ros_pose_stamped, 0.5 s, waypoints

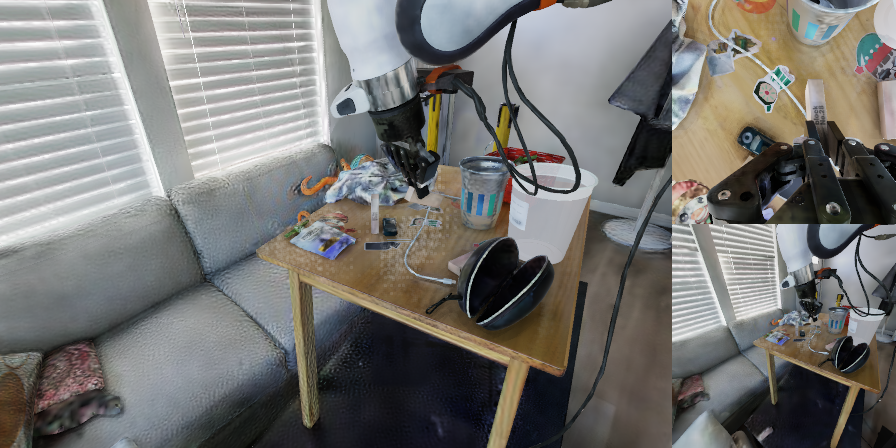R 512 147 103, -8 -34 -94, -97 23 0, 14. Camera 149 598 345, 71 -52 -47, -62 -79 -6
pose: {position: {x: 0.5118, y: 0.1474, z: 0.1027}, orientation: {x: 0.612, y: -0.771, z: 0.111, w: 0.140}}
gripper: {position: 0.0143}

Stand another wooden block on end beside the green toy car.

pose: {position: {x: 0.5449, y: 0.1322, z: 0.1186}, orientation: {x: 0.788, y: -0.612, z: -0.058, w: -0.029}}
gripper: {position: 0.0004}
